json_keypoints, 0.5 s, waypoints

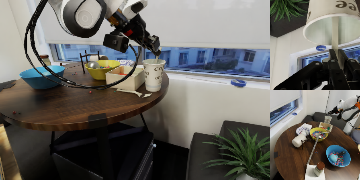R 610 -154 147, 72 -19 -67, 26 96 1, 9. Camera 161 -481 246, 64 64 -42, 70 -71 -2
{"arm": {"points": [523.4, -131.7, 227.3, 606.0, -168.3, 146.9, 613.7, -139.9, 147.3]}}

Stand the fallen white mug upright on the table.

{"arm": {"points": [524.3, -136.6, 218.8, 606.0, -181.3, 140.0, 617.5, -139.2, 140.1]}}
